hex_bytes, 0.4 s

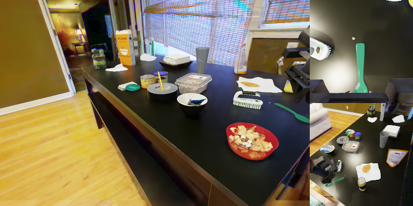R 495 257 462, 0 94 34, 100 0 0, 35. Camera 324, -3 45 89, 100 6 0

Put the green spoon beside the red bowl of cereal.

7CF8029B58018007F584B
